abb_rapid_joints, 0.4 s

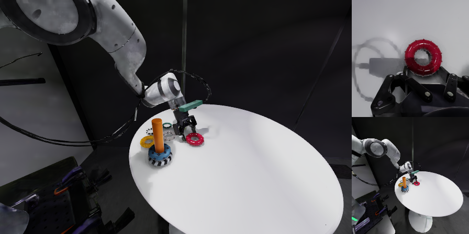R joints -4 47 7 -91 -46 127 -56, 677 -78 9, 0 -50 -86, -100 0 0, 82. Camera 255 -416 428, 60 64 -48, 72 -69 -2
MoveAbsJ [-4.3,47.2,7.4,-91.0,-46.2,127.1,-55.5], vmax, fine, tool0;
g_MoveTo 82.1;

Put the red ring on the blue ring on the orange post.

MoveAbsJ [-5.1,40.4,8.6,-94.9,-44.5,124.7,-57.5], vmax, fine, tool0;
g_MoveTo 68.2;
